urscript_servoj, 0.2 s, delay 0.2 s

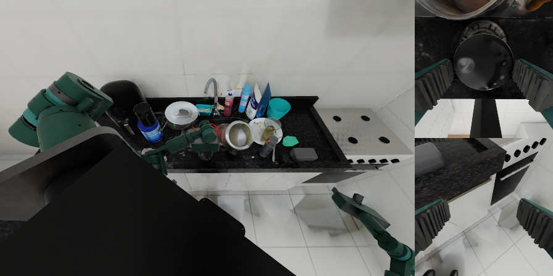R joints -102 79 115 -98 25 43 -12, 562 -455 99, 75 2 -66, 2 -100 -1, 80. L joints 67 97 -71 -80 -2 104 -71, 367 282 65, 0 0 -100, 57 -82 0, 70. Torso joints 186. Base. Head 34 56. Camera 50 45 846, 46 32 -83, 56 -83 -1
servoj([-1.7816, 1.3742, 2.0064, -1.7083, 0.4433, 0.7568, -0.2055]) # right
rq_move(0) # right
servoj([1.1753, 1.6953, -1.2444, -1.4044, -0.0304, 1.8079, -1.2315]) # left
rq_move(33) # left
set_torso([0.186])
set_base([0.000, 0.000, 0.0000])
set_head([0.6011, 0.9775])

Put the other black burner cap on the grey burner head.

servoj([1.1682, 1.6669, -1.2372, -1.3149, -0.0606, 1.7155, -1.2328]) # left
rq_move(50) # left
set_base([0.000, 0.000, 0.0003])
